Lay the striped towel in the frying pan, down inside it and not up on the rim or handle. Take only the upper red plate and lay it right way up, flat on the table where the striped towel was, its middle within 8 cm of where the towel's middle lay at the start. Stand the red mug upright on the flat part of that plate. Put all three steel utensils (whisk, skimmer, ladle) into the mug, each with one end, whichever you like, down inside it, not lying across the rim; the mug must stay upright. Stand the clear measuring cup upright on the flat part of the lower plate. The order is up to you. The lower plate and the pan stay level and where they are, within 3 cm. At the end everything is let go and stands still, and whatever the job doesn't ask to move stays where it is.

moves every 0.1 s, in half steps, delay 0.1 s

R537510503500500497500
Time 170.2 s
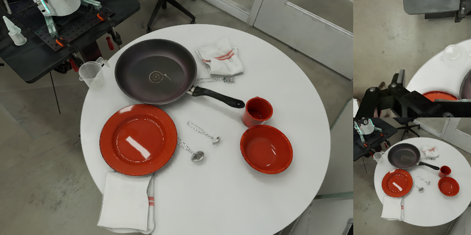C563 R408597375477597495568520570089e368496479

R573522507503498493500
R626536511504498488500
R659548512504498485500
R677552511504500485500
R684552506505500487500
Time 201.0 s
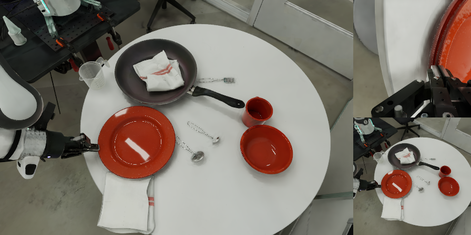C563 R438676312561577520573436524005e375550387

R496510498
R497510500
R497510500
R497510500
R497510500
R497510500
R496510501
R496510501
R496510501
R496510501
R496510501
R496510501
R496510501
R497494500500502497495
R498480501504502495495
R498466501504502492495
R498452501505502489495
R498452501505500489495
R498454504505500489495
R499456506505500489495
R499458508506500491495
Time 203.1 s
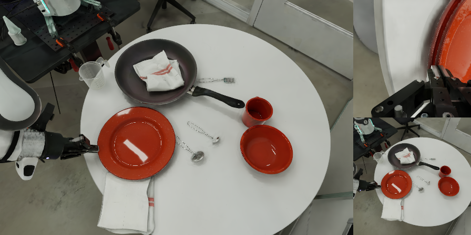C563 R438676310562576520572435523005e374550387

R486458505507498483495
R474458501510498473495
R460464496511498467495
R456474490511498463495
R466486490507498465495
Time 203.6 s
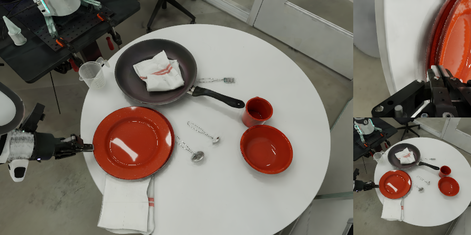C563 R432672310569569523566427519005e370552387

R480494490505498469496
R498500494503498476496
R505504497502496482496
R507502495501496487496
R503498498499498491496
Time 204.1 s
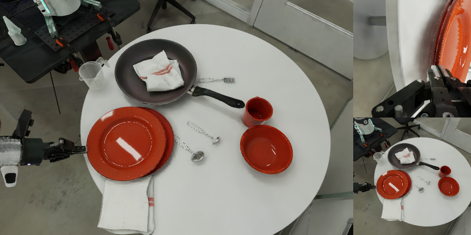C563 R430674309576560525557420517004e365559386

R500496497498498494526
R497496500499498496526
R497496500499498496525
R497496502499498496515
R498496504499498496506
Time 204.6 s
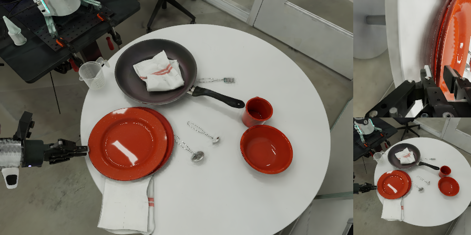C563 R430674308577559525556419517031e365561386

R498492504
R500492503
R501492502
R501494502
R501496502
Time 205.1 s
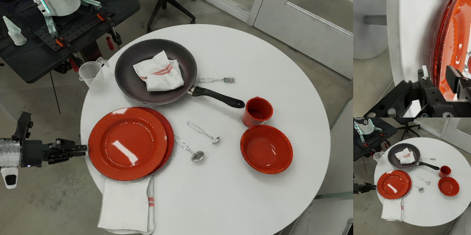C563 R430674309578557525555418517030e364562386

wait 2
R508504504
R515510507
R521516509
R525522511
R521520509
R515518504
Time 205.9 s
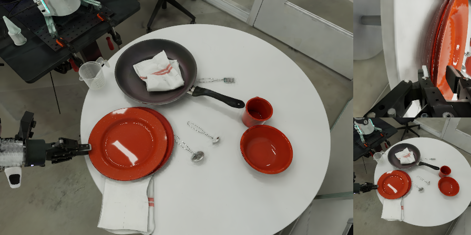C563 R433674310579555526553417517030e364562386

R508514501498500504470
R506512498496502505470
R505512497496502505472
R503512498496502505482
R504512499499502506492
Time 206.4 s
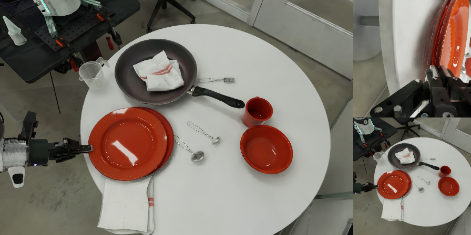C563 R433675310579555526553417517007e365563386

R502510499499500506493
R500510500499500506493
R497508500499500506493
R496508501
R494506502
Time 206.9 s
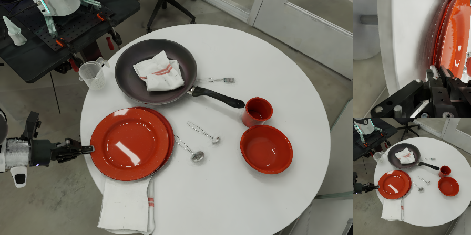C563 R434675310579556525553417518008e365563386

R494504502
R494504502
R494488502
R494472502
R494456502
R494442502
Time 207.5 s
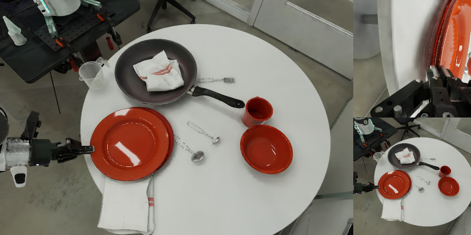C563 R434674310578558525555419519008e366560386

R498420504
R499402506
R501382509505500497493
R503366510505500494493
R503364515507500493494
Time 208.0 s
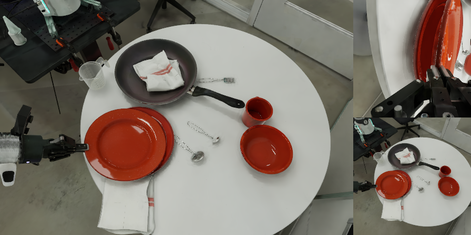C563 R433663308575562523558421521005e366552388

R504366519509500491495
R506396523509500489495
R509422526510500486495
R511446526511500485495
R513458522511498485495
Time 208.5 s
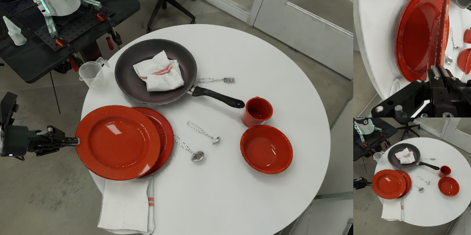C563 R432651308574564522560423521005e367542391

R514458520511498485495
R515456514510498486495
R513460511508500487495
R507472507506500491495
R503484505504500495495
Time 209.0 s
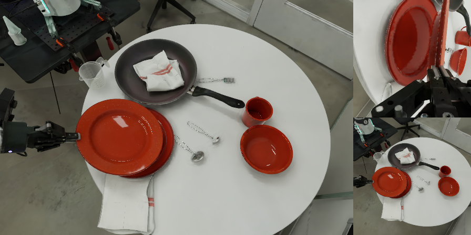C563 R433647310577559525556419518005e365542392

R501494502
hold
hold
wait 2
R529500524498494501495
R558500550498488501495
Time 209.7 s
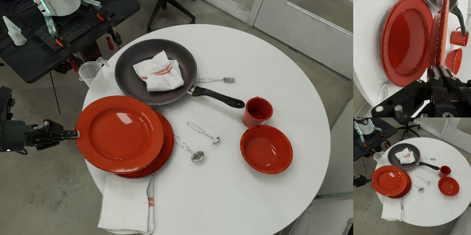C563 R434645311578557526554418517005e365541393

R592498584498480504495
R613498606496474505495
R622498617493472507495
R622498619490472510495
R616490618487474509495
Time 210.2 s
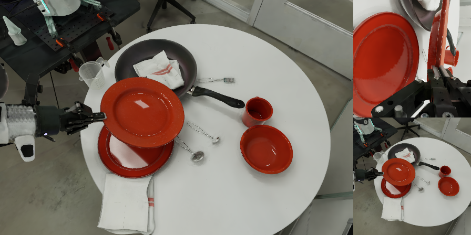C563 R456643328574555539551417523005e372536394

R610480616487474509495
R603462611485476510495
R600448606485476510495
R599444604484478512495
R600444603485480513495
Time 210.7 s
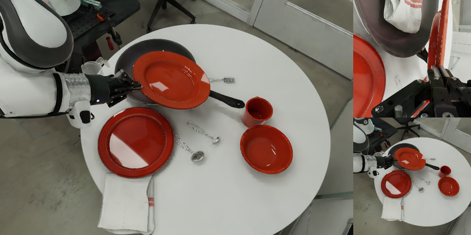C563 R479635350564559550548419535005e383527399

R606458604483480514495
R610472606483480514495
R613490606483478514495
R614504605480478514495
R614512601479478515495
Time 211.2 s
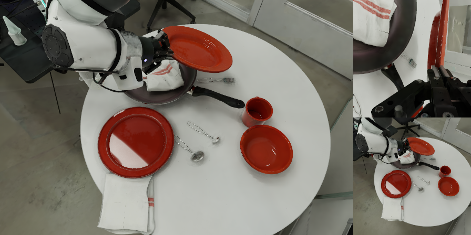C563 R502627373551565556546424546005e396519407

R614514598478476513495
R617514596477476512495
R622510592477476512495
R628510586475478510495
R632514582475478510495
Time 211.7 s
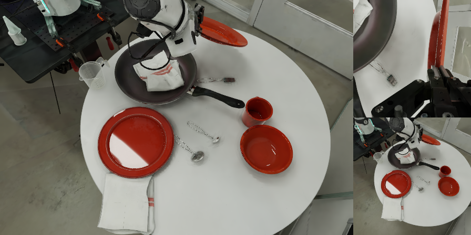C563 R524627397535575556543434561005e410520412

R627532572476480507495
R622548565479482505495
R596574538484488502495
R573594512487492499495
R547604486492496499495
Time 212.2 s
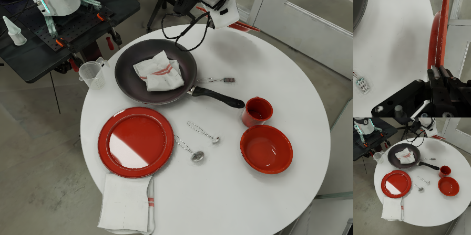C563 R540631413525581552539442572005e423524416

R529602472493500497495
R522588465495500496495
R518574463494500495495
R517566461493498493495
R515562462491496491495
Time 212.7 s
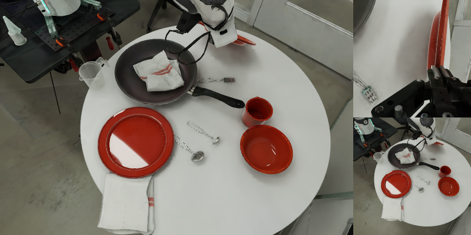C563 R541647410523582553541442571005e428533412

R512564462490496493495
R509570461490496493495
R508576463490494493495
R507580461490494493495
R505586462491494494495
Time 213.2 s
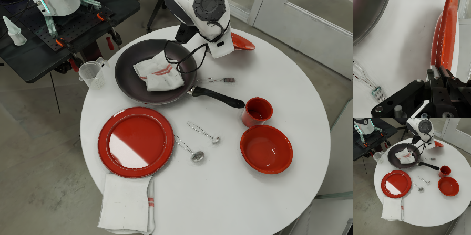C563 R540653407524581553541442570006e429537409

R504590465489496495494
R504592465489494495494
R504592468488494494493
R504594468488494494493
R504598470488494494493
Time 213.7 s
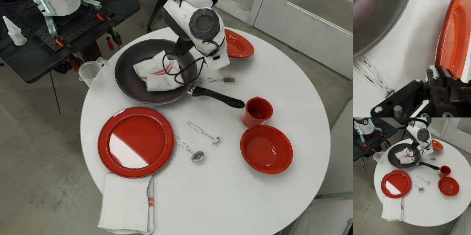C563 R539663403525581553541441570008e431544406

R503594473489494495492
R505588477489494495492
R507582478488494496491
R509576481488494496491
R509574481487494495491
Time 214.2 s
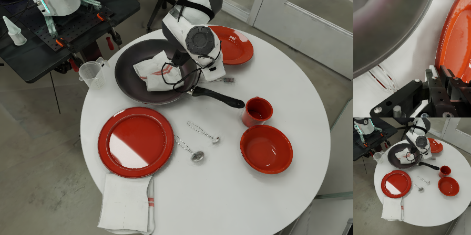C563 R538671401525580554541441569010e432550404

R508576484487494495491
R508566484488494496490
R510558486486494498490
R510550486486494498520
R510544486486494498520
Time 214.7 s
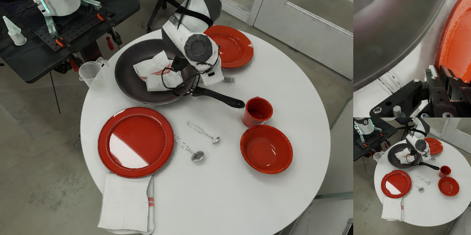C563 R538675400525580554540440569010e433553404

R508542487486494498519
R509536489488494496511
R509528491490496497500
R507518493495496496500
R504508495
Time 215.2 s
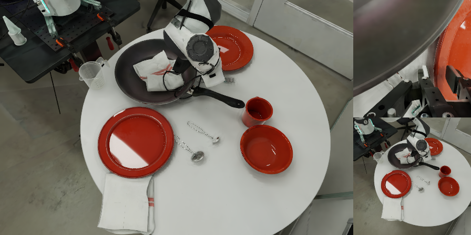C563 R539680399525583550538444574030e434555404

R501500494
R498496497
R497496500
R497496502
R497496502
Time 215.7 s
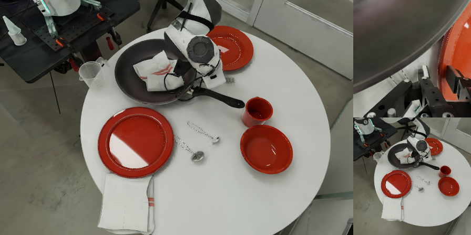C563 R539681398525583550537444574030e434556404

R497496502
R497496502
R497496502
R497496502
R497496502
R497496502
R497496502
R497496502
R498496504
R498498504
R496498505
R495498503
R497498502
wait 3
R495492493
R491488484
R487476478
R483468473
